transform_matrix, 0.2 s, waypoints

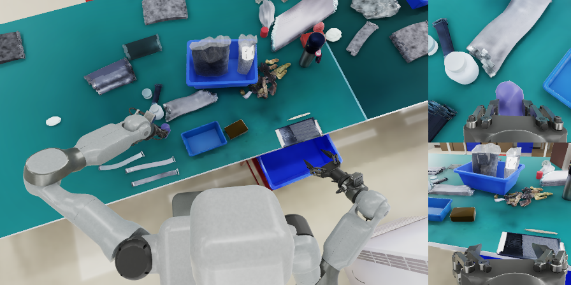R 304 -437 196, 75 35 -56, 42 -91 -1, 89. L 516 207 88, 31 -20 -93, -57 -82 -1, 38. Camera 55 -4 1326, 29 -2 -96, -9 -100 -1
right matrix: 0.515 0.417 0.749 0.304 0.231 -0.909 0.348 -0.437 0.825 -0.006 -0.564 0.196; gripper: 0.089
left matrix: 0.766 -0.566 0.305 0.516 -0.528 -0.824 -0.204 0.207 0.367 -0.005 -0.930 0.088; gripper: 0.038

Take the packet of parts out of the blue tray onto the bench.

left matrix: 0.766 -0.569 0.299 0.515 -0.533 -0.822 -0.200 0.217 0.360 -0.005 -0.933 0.050; gripper: 0.032
